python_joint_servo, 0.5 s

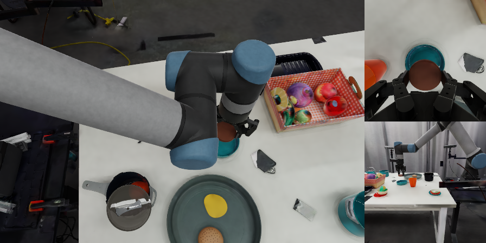R joints -187 -51 86 -125 -90 -67, 697 54 105, -1 0 -100, 87 -50 -1, 60. Camera 553 -218 708, 3 45 -89, 100 -7 0
arm.servo_j([-3.258, -0.884, 1.505, -2.186, -1.569, -1.164])
arm.gripper.move(0.060)

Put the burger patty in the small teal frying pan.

arm.servo_j([-3.254, -0.829, 1.522, -2.258, -1.569, -1.162])
arm.gripper.move(0.020)
